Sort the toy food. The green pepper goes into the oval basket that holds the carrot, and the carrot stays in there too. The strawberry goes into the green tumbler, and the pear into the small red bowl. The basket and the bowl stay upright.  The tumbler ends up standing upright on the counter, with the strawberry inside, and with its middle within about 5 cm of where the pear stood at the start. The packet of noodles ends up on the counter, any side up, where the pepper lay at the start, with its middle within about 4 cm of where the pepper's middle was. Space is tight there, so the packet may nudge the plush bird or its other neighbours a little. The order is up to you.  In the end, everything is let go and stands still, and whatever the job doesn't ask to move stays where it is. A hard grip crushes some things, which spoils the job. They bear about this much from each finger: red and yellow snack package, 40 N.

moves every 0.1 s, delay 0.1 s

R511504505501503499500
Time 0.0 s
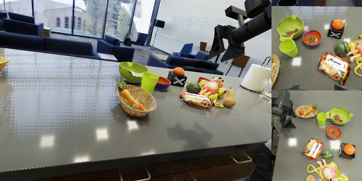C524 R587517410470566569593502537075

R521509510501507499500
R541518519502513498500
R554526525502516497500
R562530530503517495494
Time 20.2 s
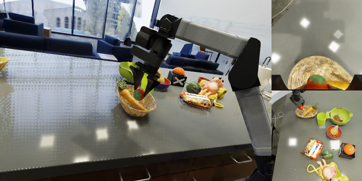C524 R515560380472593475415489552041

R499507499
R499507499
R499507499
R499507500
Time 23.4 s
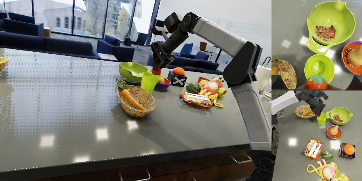C524 R535547433460582542572500569041

R500494505502507503500
R501494503502505501500
R502489502503504501500
R502488502503503501500
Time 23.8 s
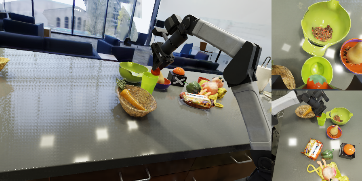C524 R535548435461581544577502564041

R501489502503502501500
R500489501503501502500
R500491500
R500494499
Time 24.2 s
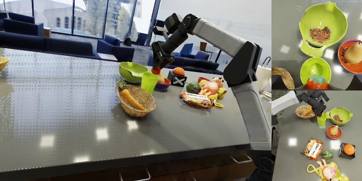C524 R535547436462580546578502562041

R501495498
R501495498
R501497498
hold
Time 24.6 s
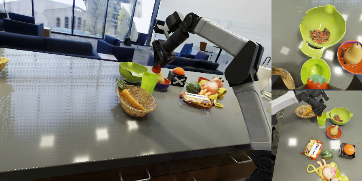C524 R535545436461579547578502562041

R500503499
R500504499
R499503500
R499502500
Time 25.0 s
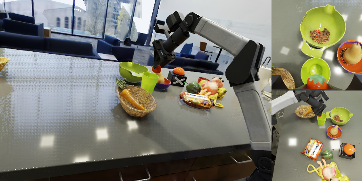C524 R535545436461579547578502562041

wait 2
R493509507
R487517513
R483528518
R481542520
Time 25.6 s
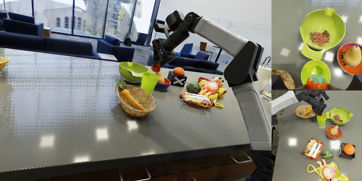C524 R534544438460577549578502562041

R485549516496499497500
R488546514497500497500
R491535510
R493528508498500499500
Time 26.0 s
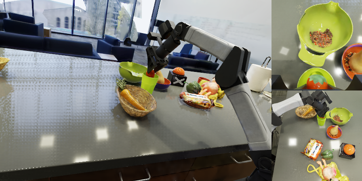C524 R530555441461580547578502563041

R495523506
R496519506
R496518505
R498519503
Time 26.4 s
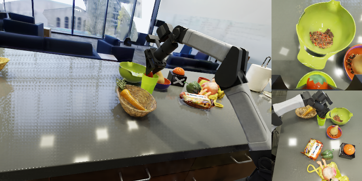C524 R529558443461579547578502563041

R499518502497500498500
R499519502497500498500
R499519501497500498514
R499519501497500498510
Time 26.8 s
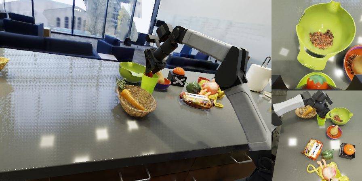C524 R529558443460579547578502563042

R500517501497500498507
R500514500498500498495
R501508500498500499505
hold
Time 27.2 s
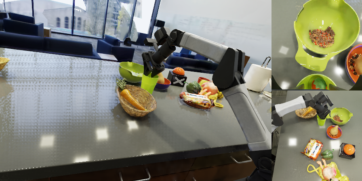C524 R528562443462581545578502563051

R500498500
R500496500
R501496500
R501496500
R500496500
R500496500
R500496500
R500496500
R500497500
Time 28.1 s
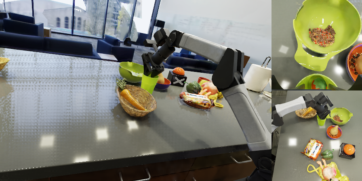C524 R528563443462581545578502563050

R500498499
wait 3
R501487499502500501500
R502475498504500503500
R505462499507500505500
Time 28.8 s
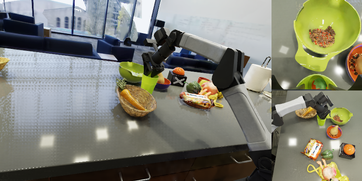C524 R528563443462581545578502563050

R508450500509500507500
R515454505507500508500
R520466512505500508500
R524493516502500506500
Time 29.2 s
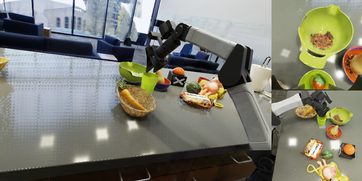C524 R530552442457576548578503563050

R524515516499500503500
R513528510
R500526507501497501500
R494515506504496502500
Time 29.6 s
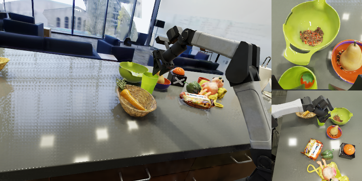C524 R540560446459579546580508559050

R491503506506496503500
R491497507507497503500
R493495505506498502500
R494492504505498502500
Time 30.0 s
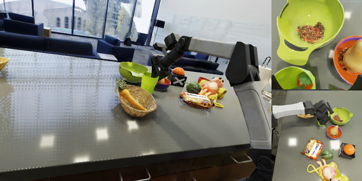C524 R539566447458579545579508560050

R495491502505498502500
R496492501504498501500
R496492501504498501500
R496491500504498501492
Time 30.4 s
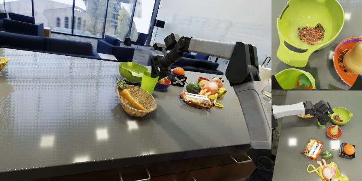C524 R539566448457578545579508561050

R496491500504498501492
R497492500503498501483
R498492500503499501483
R499494501502499501492
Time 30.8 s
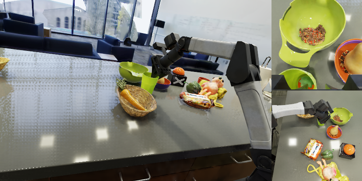C524 R538565448456577546578507562026

R500497501501500500489
R500501501500500500485
R501502500499500499487
R501503500499500499496
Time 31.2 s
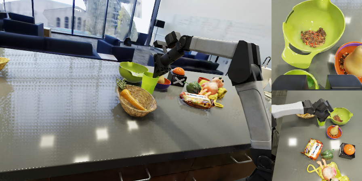C524 R537563448455576548578507563005

R502503500
R502503500
R502493499
R503483498
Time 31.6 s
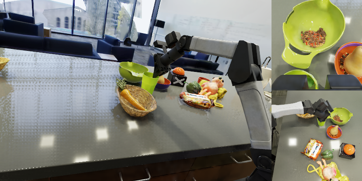C524 R537563448455576547578507563005

R504471497
R505468495
R506478494497501498497
R507492492494501496497
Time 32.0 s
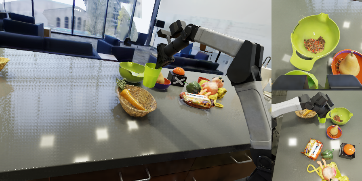C524 R537547448452571551577506563004

R506510492492501495497
R505521494492501495497
R505526494492501495497
R504523497494501496497
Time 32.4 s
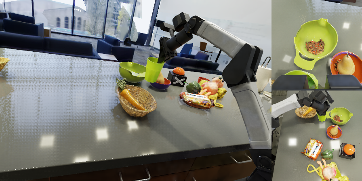C524 R538543447453572551577506563004

R503518498495501497497
R502516500496501497497
R501513500497501498497
R500511501497501499497
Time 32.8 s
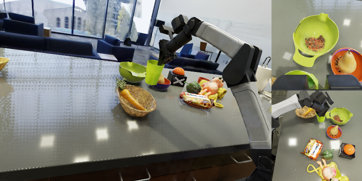C524 R538546446454575548577507563004

R500505501
hold
R500498501
R500495502
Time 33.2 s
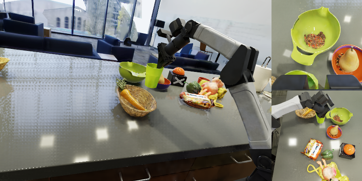C524 R539549446456577546577507563004

R500494502
R499494502
R499496501
hold
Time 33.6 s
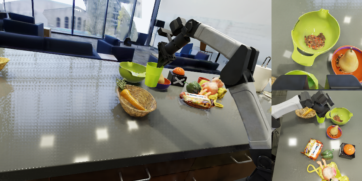C524 R538548446455576547578507563004

R501503500
R500503500
R500503499
R513498496500502499497
R526493492500504499497
R548481486501508500497
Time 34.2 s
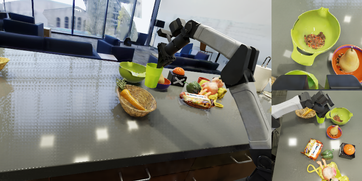C524 R539551445457578544578508562004

R564459486506512503497
R575449488511516505497
R577450488513517505497
R576463487511518504497
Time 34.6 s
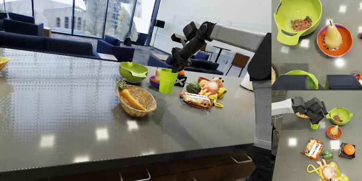C524 R561548437465581546585508551004

R575477487508518503497
R576486490506520501497
R578489491505522501497
R579487497506523500497
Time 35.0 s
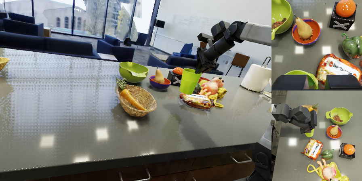C524 R588544431475579556594508532004

R580487501506524500497
R580487508506525500497
R580490512505525500497
R578493518505524499497
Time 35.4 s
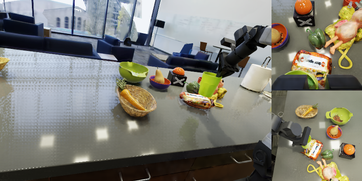C524 R615543431491579561600507505004

R577494525504522499497
R576495534504521499497
R576495536504520499497
R576497534504518499497
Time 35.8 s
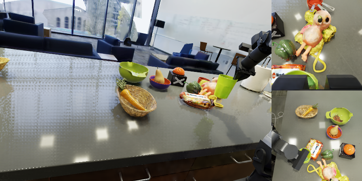C524 R642543438508578562597507479004

R574498532503517499497
R562514527502514499497
R549530522501511499497
R527540512500506500497
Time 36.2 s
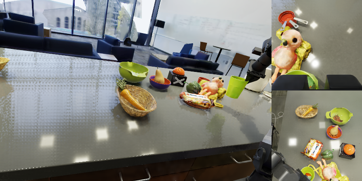C524 R667546448520576561592507461004

R513540511
R505529510
R504517511504500498497
R504505512506500497497
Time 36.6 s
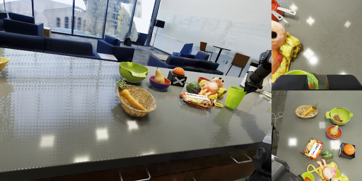C524 R671560448521579557590507457004

R504502511506500497497
R503500508504500498497
R502497505503499498497
R501497503
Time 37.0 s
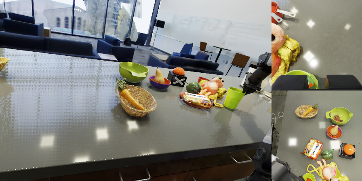C524 R672562450522577560590507457004

R500498503
R500498503502499499531
R500498503502499499531
R500498502501499499527
R500498501501500499505
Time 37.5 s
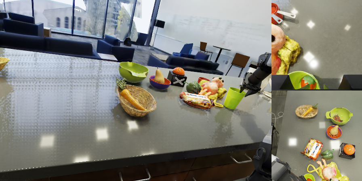C524 R672562450523576560590507457033

R499498500
R499498500
R499497499
R499496499
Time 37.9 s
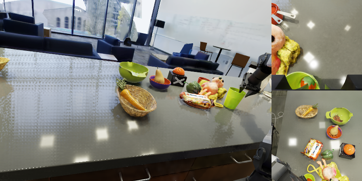C524 R672563451523576561590507457034

R499496499
R500496499
R500496499
R500496499
R500496499
R500497499
R500498499
hold
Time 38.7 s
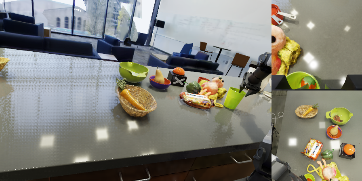C524 R672562451523576561590507457034

hold
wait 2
R499489499
R499476497
R493458496499497500500
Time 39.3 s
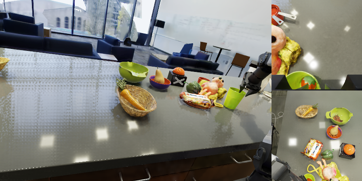C524 R672561450523576561590507457034

R488446496500494499500
R465462494497482498513
R443487491493471497513
R427508490490462496515
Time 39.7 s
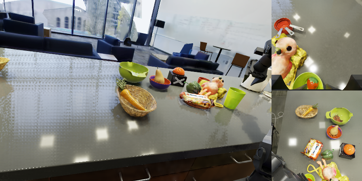C524 R668543451522572566593504464045

R422515493491458496505
R427515499494457495511
R432513503498457494505
R436513508501458494508
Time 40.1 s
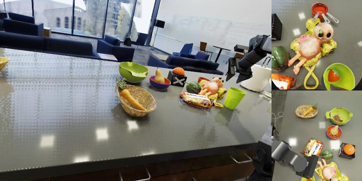C524 R643546450500577564600498503059

R437514512503458494500
R447512517505463495500
R456511519506468496500
R470513518504477497500
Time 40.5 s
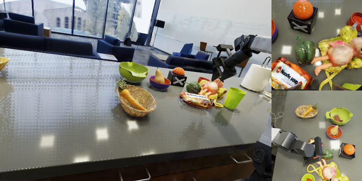C524 R623549452480577560591492541065

R479516516502483498500
R488517513500489500500
R493513511500493501500
R496509510501496501510
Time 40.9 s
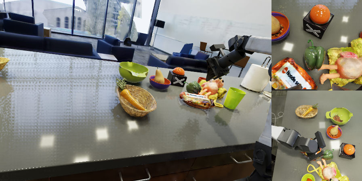C524 R617551454472577558583488555065

R497507510501497501510
R497507509501497501506
R497508509
R498507508
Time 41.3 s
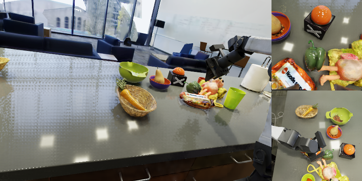C524 R616551455471576558582487557075

R499505506
R499501503
R500497502
R501496501
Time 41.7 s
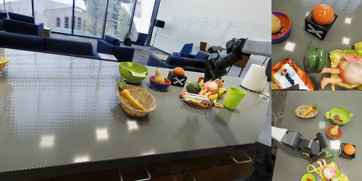C524 R616554456470576557581489558074

R501497500
hold
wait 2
R497510504
R494520510
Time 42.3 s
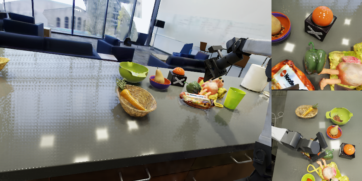C524 R616553457469575558581488558074

R490534516499499500500
R486548520497499500500
R486553519496499500500
R487547517496500500500
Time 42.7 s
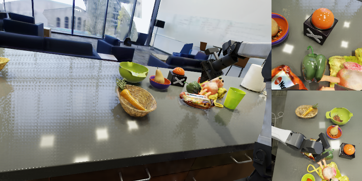C524 R613559462468574559579487560074

R491533513
R494521511
R497514508
R498511506
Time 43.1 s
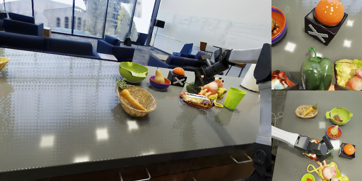C524 R610568466467575557578488561074

R499510504
R499509502498503500500
R499509501498502500500
R499508501
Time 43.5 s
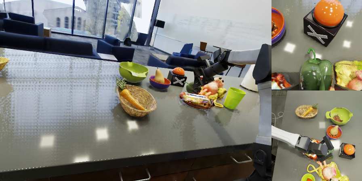C524 R610569467467575558578488561074

R500507501498502499492
R500507501498502499492
R500506500498502499483
R500505499498502500483
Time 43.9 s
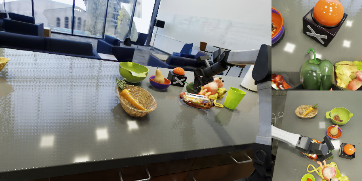C524 R610570468467575557579488560063

R500504498499501500483
R501503499499501500483
R501503499499500500492
R501503498499500500492
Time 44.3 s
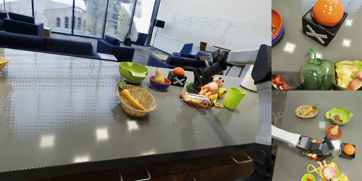C524 R609570468468575558580488559061

R501491495499500500492
R501479492
R501462487
R501447484
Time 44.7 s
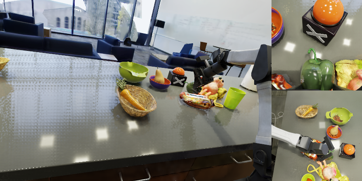C524 R610569467468576557580489559061

R501444483
R501447482
R501460483
R501470485
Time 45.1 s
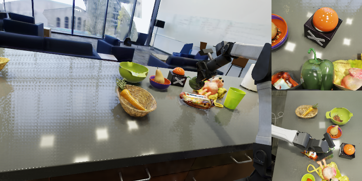C524 R610559466469577556580489559061

R501476487
R501477490
R501476492504500500490
R501475493504500500490
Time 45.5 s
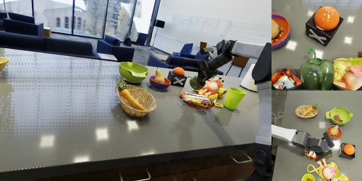C524 R610558464469578554580491560061

R501477494504500500490
R501485496
R500497498
R500505500
